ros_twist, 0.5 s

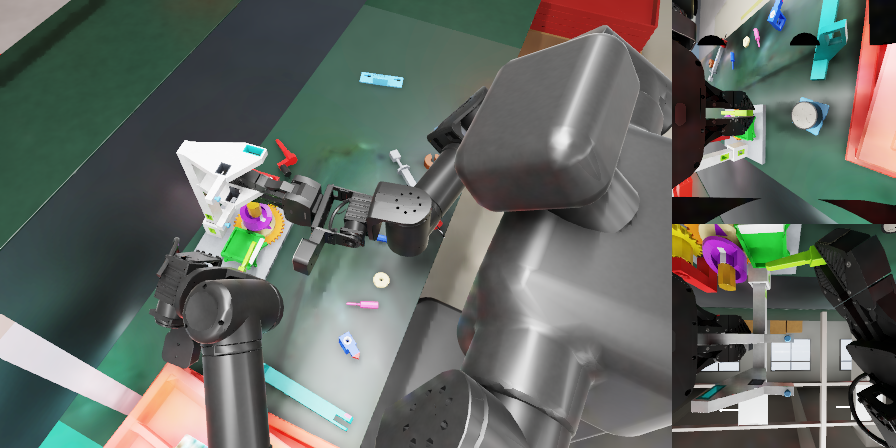R 524 -49 188, 99 14 1, -1 0 100, 14. L 439 81 81, 7 -53 -84, 99 13 0, 12. Camera 101 321 886, 25 -46 -85, -88 -47 0

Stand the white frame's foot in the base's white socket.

right_twist: {linear: {x: 0.000, y: 0.000, z: -0.020}, angular: {x: -0.01, y: -0.02, z: 0.00}}
right_gripper: {position: 0.013}
left_twist: {linear: {x: 0.000, y: 0.000, z: 0.000}, angular: {x: 0.00, y: 0.00, z: 0.00}}
left_gripper: {position: 0.000}
